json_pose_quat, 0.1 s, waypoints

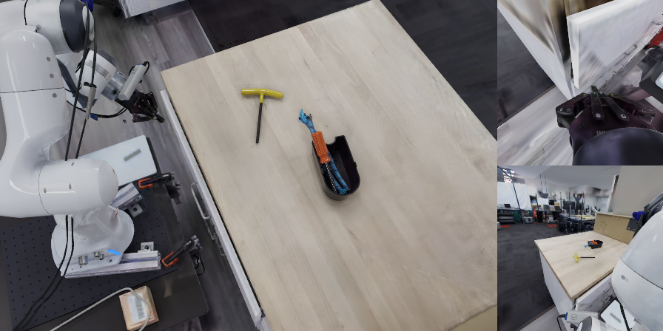R 247 387 -176, 57 -50 -66, -66 -75 1, 0. Camera 250 -436 1014, 16 41 -90, 93 -38 0
{"arm": {"position": [0.247, 0.387, -0.176], "rotation": [0.149, 0.852, -0.319, 0.387], "gripper": 0.000}}

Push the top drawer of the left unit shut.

{"arm": {"position": [0.275, 0.392, -0.166], "rotation": [0.151, 0.846, -0.327, 0.393]}}
